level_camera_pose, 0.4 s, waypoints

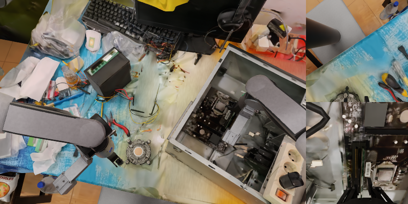R 312 828 276, 9 99 14, -85 0 53, 17. L -128 775 102, 5 100 -4, -71 7 70, 35. Camera 883, 0 93 36, 100 0 0
R578707319509599514415500553017 L468694275505600496429507570035

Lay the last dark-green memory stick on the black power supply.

R578711319509599514415500553017 L468694275505600496429507570036
